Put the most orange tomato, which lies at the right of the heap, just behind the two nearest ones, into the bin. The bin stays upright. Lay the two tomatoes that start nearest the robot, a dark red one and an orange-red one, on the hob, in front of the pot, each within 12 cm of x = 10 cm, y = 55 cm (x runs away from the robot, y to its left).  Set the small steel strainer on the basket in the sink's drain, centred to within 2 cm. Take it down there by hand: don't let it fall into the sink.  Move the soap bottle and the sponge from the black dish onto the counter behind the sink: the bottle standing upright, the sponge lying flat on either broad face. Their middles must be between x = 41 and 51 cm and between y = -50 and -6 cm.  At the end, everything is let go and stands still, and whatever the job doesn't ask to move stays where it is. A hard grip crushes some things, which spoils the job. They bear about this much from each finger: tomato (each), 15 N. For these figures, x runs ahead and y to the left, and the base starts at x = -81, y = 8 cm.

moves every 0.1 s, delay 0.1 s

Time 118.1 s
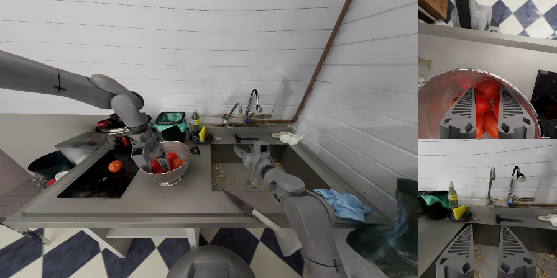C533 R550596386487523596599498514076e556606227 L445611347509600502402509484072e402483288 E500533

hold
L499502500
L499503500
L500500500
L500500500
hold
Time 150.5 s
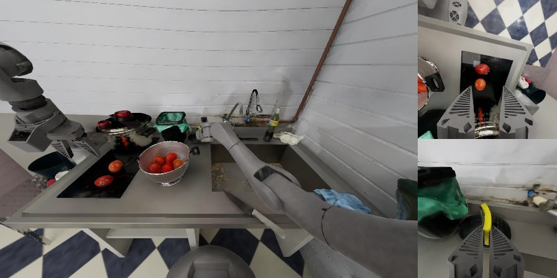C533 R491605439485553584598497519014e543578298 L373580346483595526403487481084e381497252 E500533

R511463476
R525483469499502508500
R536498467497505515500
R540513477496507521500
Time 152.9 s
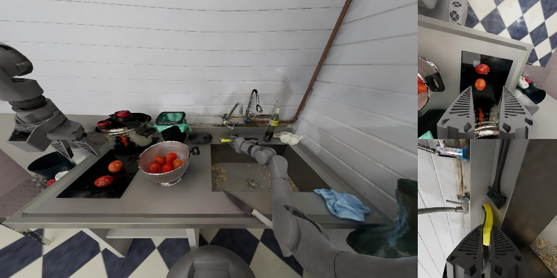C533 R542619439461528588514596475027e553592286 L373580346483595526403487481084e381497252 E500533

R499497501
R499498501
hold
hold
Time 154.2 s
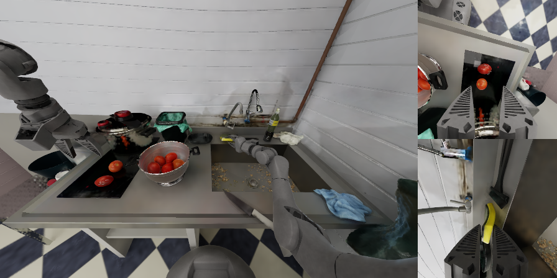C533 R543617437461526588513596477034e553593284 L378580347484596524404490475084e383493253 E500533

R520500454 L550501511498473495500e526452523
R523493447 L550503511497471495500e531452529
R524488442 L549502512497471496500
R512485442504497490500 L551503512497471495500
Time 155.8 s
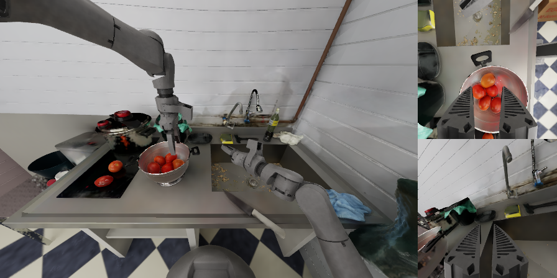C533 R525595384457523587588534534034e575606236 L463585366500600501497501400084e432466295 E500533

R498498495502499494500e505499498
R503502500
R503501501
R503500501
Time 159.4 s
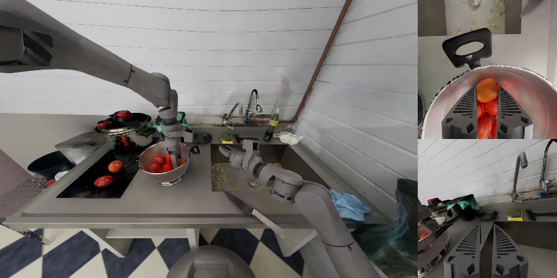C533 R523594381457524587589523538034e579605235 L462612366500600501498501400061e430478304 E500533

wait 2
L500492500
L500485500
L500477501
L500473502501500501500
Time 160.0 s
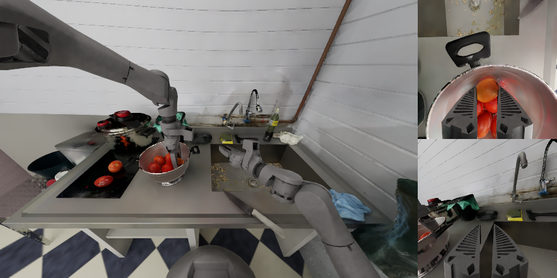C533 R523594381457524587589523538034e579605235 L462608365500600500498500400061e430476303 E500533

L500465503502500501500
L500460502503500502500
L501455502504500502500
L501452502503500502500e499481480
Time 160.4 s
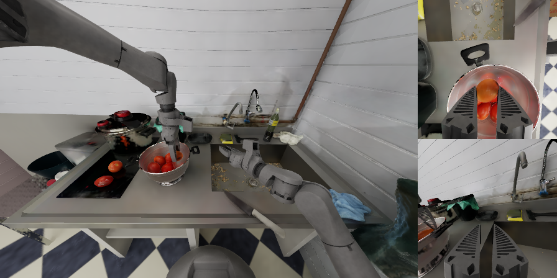C533 R523594381457524587589523538034e579605235 L462595366498600503498502400061e430471298 E500533

L501469502e498490488
L499489502
L499498501
L499498501
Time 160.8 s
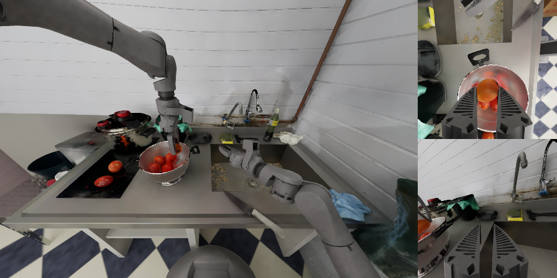C533 R523594381457524587589523538034e579605234 L462586366497600504498504400061e430467294 E500533

L500498501
L500498501
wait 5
L499484508503499500500
L498469517505497499500
L494458532508494498500
L491455541510491497500
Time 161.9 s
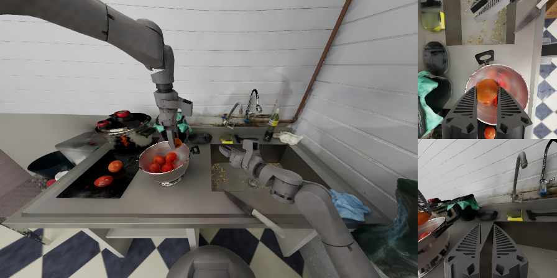C533 R523594381457524587589523538034e579605234 L461578371498600509501509400060e430465292 E500533

L486466551512488496500
L482477558513485496500
L479489561513483495500
L479496560513483494500
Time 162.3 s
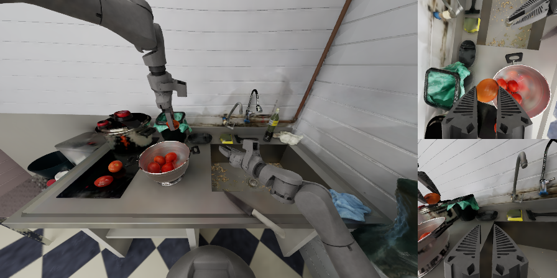C533 R523594381457524587589523538034e579605234 L455564393500596526519526405060e430465293 E500533

L478500560513483494500
L477500560513483494500
L477500560512483494500e499527524
L477501560512483494500e504529526
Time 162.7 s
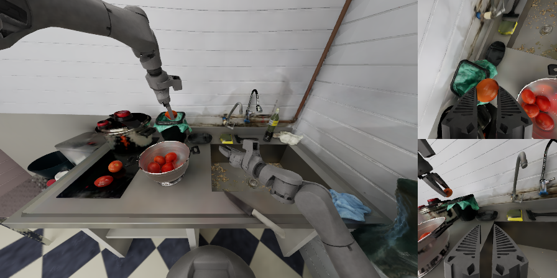C533 R523594381457524587589523538034e579605234 L448560418500589546543541420060e431472300 E500533

L472507559511482495500
L476505558512483495500
L489506534507490497500
L497509509501497499500
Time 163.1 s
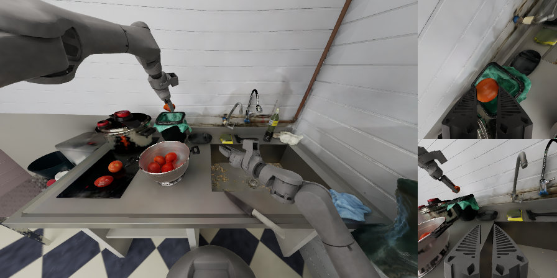C533 R523594381457524587589523538034e579605235 L439559442494580560562550440060e435482309 E500533

L502505500
L502502500
L502502500
L502502500
L502502500
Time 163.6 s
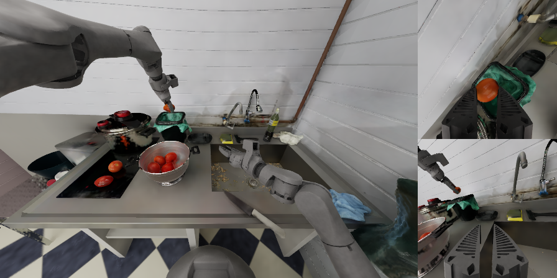C533 R523594381457524587589523538034e579605235 L438560443493580560564550441060e437484310 E500533

hold
hold
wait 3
L492500497500499500500 B501499495
L484500494500498500500 B501499489
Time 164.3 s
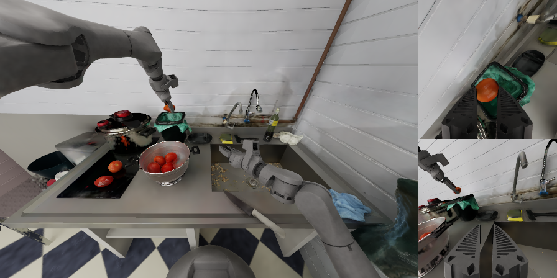C533 R523594381457524587589523538034e579605234 L439561443494580560564549441060e436484310 E500533

L478498492500497500500 B501499484
L475499491499496500500 B501499481
L475499491499496500500 B501499480
L477500490500496500500 B501499480
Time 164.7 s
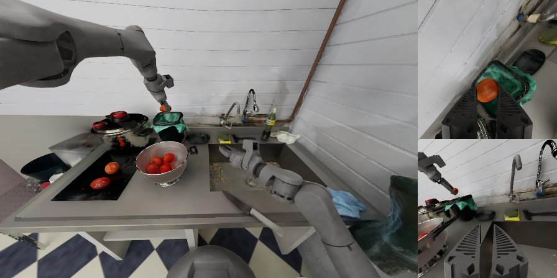C533 R520597380457524587590523538034e575608233 L429563440493580560565549442060e428486308 E500533

L477500489500496501500 B501499480
L476499489500496501500 B501499480
L476499490500496500500 B501499480
L476500489499496500500 B501499480
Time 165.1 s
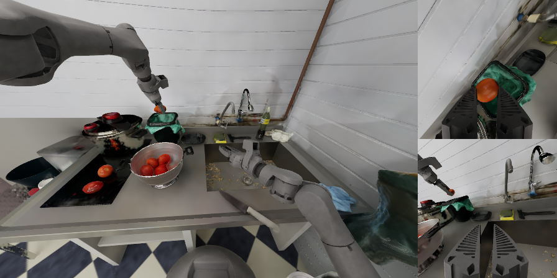C533 R520597381457524587590523538034e575608233 L421563437490580560567549445060e422485305 E500533

L476500489499496500500 B501499480
L477499489500496500500e483501492 B501499479
L476499488500496501500e482502492 B501499479
L475501488499496501500 B501499480
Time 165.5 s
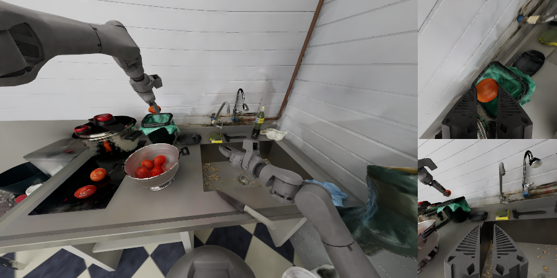C533 R520597380457524587590523538034e575608233 L413563434488580559570549448060e417484303 E500533

L476502488499497501500 B501499480
L477500488500497501500 B501499480
L476499488500496500500 B501499480
L476499488500496500500 B501499480
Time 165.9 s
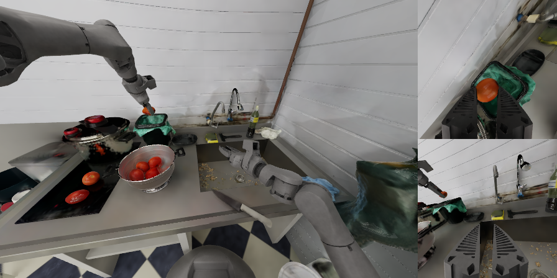C533 R520597380457524587590523538034e575608233 L406563430486580558572549450060e411485300 E500533

L477499487500496501500 B501499479
L477500487499496501500 B501499479
L478500487499496500500 B501499479
L478499486500496500500 B501499480
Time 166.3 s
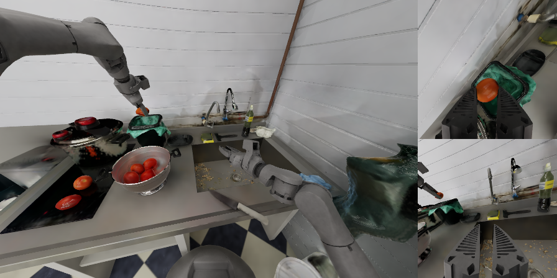C533 R522600384456524587589523539034e579611237 L399566428483580557574549454060e410487298 E500533

L477499486500496501500 B501499480
L477500486499497501500 B501499480
L478500486499497500500 B501499480
L479499486500496500500e486504489 B501499480
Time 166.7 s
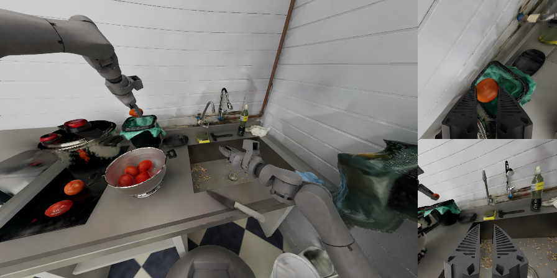C533 R522600384456524587589523539034e579611237 L392566423480580556576549457060e406487295 E500533

L478499486500496501500e486505489 B501499480
L478502485499496501500 B501499480
L479502485499496500500 B501499480
L479499485500497500500 B501499479
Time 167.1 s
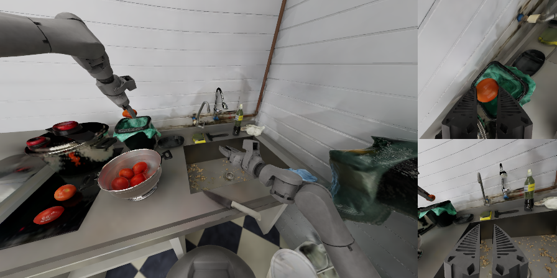C533 R522600384456524587589523539034e579611237 L385566418478580556578549460060e401489291 E500533

L478499484500497501500 B501499479
L479499484500496500500 B501499480
L479499485500496500500 B501499480
L478499485500496501500 B501499480
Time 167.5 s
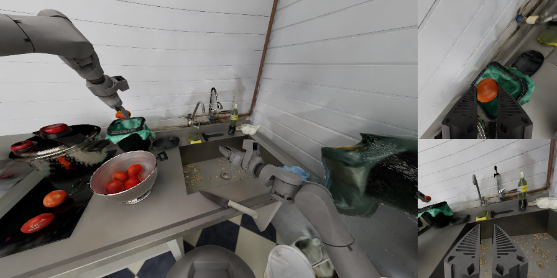C533 R521600384456524587589523539034e579611237 L378566413476580555579549463060e397490287 E500533

L479499484499496501500 B501499480
L479499484499496501500 B501499480
L480499484500497500500 B501499479
L481500484500497500500 B501499479
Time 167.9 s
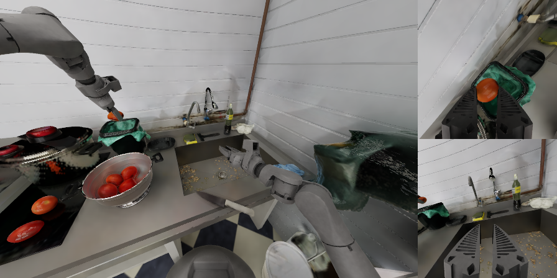C533 R522600384456524587589523539034e579611237 L371566408474580554581549467060e394490283 E500533

L481500483500496500500 B501499480
L481500483499496501500 B501499480
L480499483499496501500 B501499480
L482499483500497500500e490508488 B501499480
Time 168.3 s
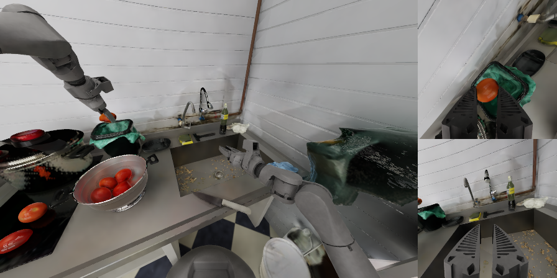C533 R524602384456524587589523539034e581613237 L366568402471580553582549470060e394494279 E500533

L482499483500497500500e490509487 B501499480
L483502482499496500500 B501499480
L483501482499496500500 B501499480
L483501482500497500500 B501499479
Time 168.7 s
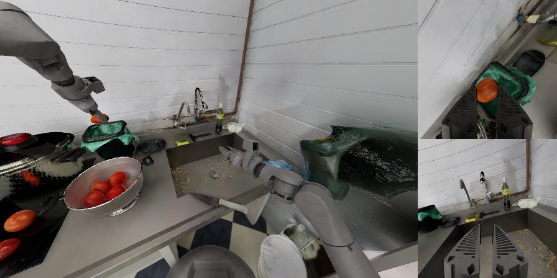C533 R524602384456524587589523539034e581613237 L360568397469580551583549473060e390496274 E500533

L483500482500497500500 B501499480
L484500482500496500500 B501499480
L484499482500496500500 B501499480
L483499482500496500500 B501499479
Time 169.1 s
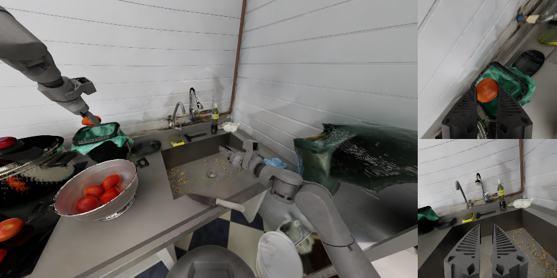C533 R524602384456524587589523539034e581613237 L354568391467580550584549476060e388498270 E500533

L484499482500497499500 B501499479
L484499482500497500500 B501499479
L485498482500496500500 B501499480
L486499482500496500500 B501499480
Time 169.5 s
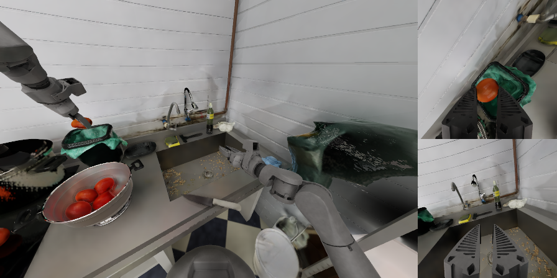C533 R524602384456524587589523539034e581613237 L348568384465580549585549480060e385501265 E500533

L486499481500496500500 B501499480
L486499481500497499500 B501499480
L486499482500497499500 B501499480
L487497483500497500500 B501499480
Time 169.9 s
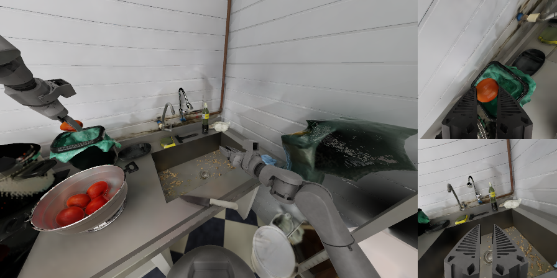C533 R522596383457524587590523538035e578607237 L340563379464580547585549482060e381498262 E500533

L487498482500496500500 B501499480
L487495483501496500500 B501499480
L486488485503496500500 B501499479
L485488485503496500500 B501499480
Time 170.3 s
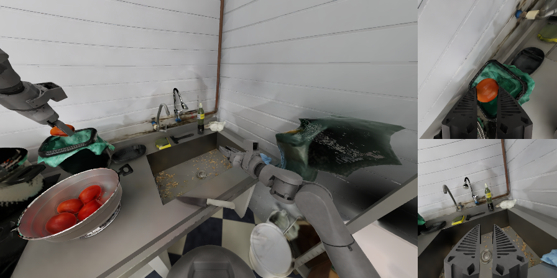C533 R522596383457524587590523538035e578607237 L336565372462581544586549484060e380499258 E500533

L484488484502496500500 B501499479
L486490484502497500500 B501499480
L491492490502498500500 B501499485
L498490499503499499500 B501499491
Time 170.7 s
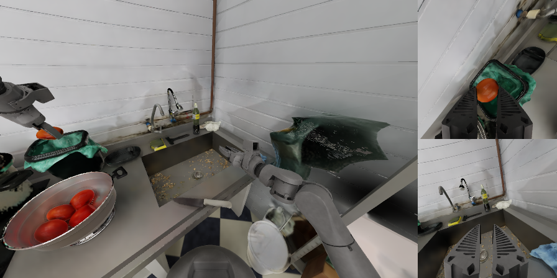C533 R522596383457524587590523538035e578607237 L330564366460581544586549488060e379500253 E500533

L499496499
L499500498
L498500497
L498500497
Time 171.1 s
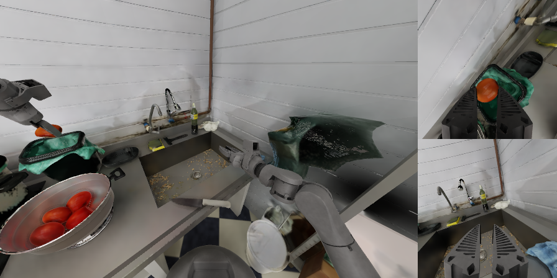C533 R521596384457524587589523538035e578607237 L330562365460580545586549489060e379501252 E500533

L499500498
hold
hold
hold
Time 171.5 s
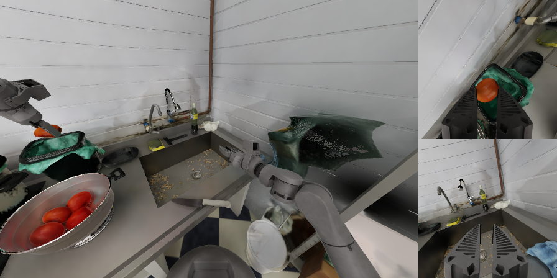C533 R521596384457524587589523538035e578607237 L330562365460580545587549490060e379500252 E500533

hold
L494506496500494496500
L489513492500489492500
L484518492498483491500
L490524497498481489500
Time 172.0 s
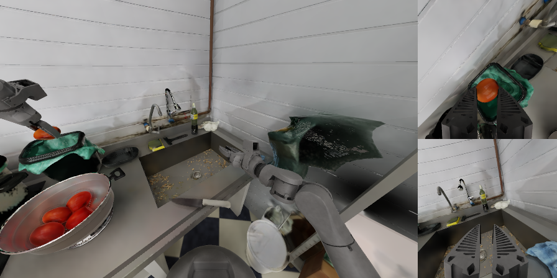C533 R521596384457524587589523538035e578607237 L328564364463583542591541499060e381495254 E500533

L490536500497482488500e514483544
L489548500495483488500
L488549504496487491500
L489552505496490492500
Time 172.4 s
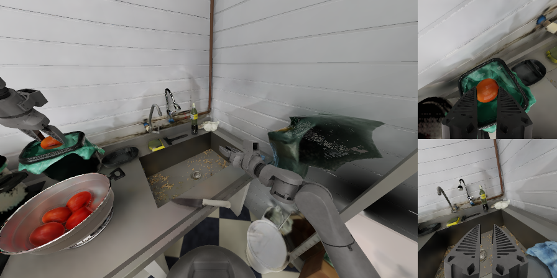C533 R521596384457524587589523538035e578607237 L326577365470590532595524521060e386489269 E500533

L492549505497493494500
L494544506497495496500
L496541505498497496500
L497538506498498497500
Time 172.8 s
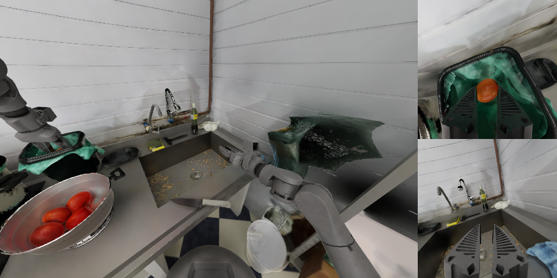C533 R521596384457524587589523538035e578607237 L323595366475594525594517530060e391494285 E500533

L498533505
L499530505499499499500
L499525504e507515517
L500522503
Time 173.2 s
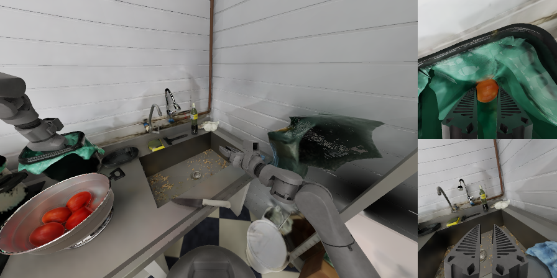C533 R521596384457524587589523538035e578607237 L322608367477595523593514533060e394501293 E500533

L500510505500501500516
L500504503500501500516e502505505
L500501503500501500510
L500501503
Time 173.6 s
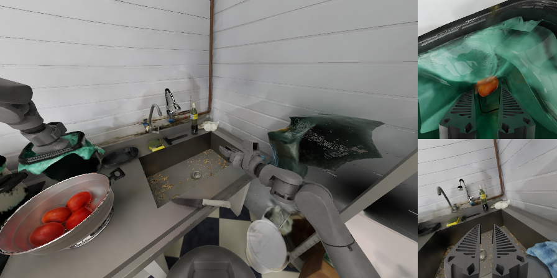C533 R521596384457524587589523538035e578607237 L322612368478595522593514533074e395503297 E500533

L500501503
L501500503
L501500502
hold
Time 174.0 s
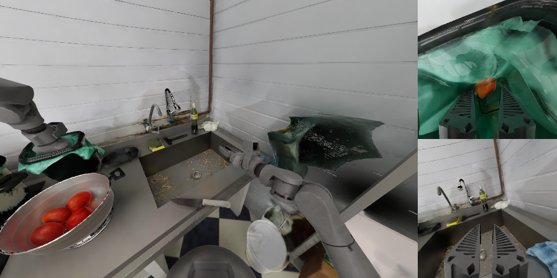C533 R521596384457524587589523538035e578607237 L322612368478595522594514532075e395503297 E500533

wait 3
L501486499
L501471498501500501500
L503457495502502502500e489471469
L504451493502503503500
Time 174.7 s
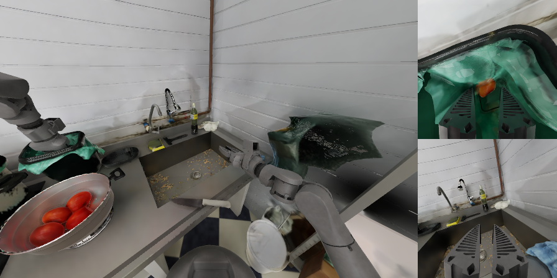C533 R521596384457524587589523538035e578607237 L322605368477594524594515531075e394499293 E500533

L507445494503505505500
L507441493503507508500
L511437492503511509500
L513435491503513511500
